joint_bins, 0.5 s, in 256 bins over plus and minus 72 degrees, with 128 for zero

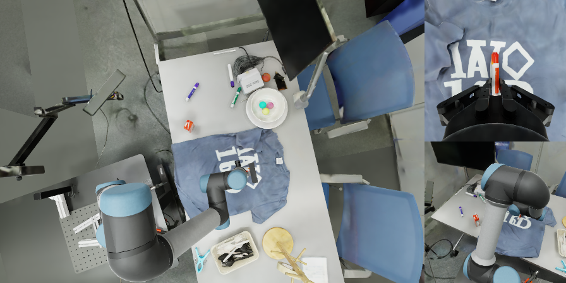R joints -191 -58 114 -157 -90 -1, 598 25 32, 17 -3 -98, -16 -99 1, 16. Camera 492 162 1084, 2 6 -100, 94 -35 0

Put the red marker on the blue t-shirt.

128 128 128 128 128 128 0
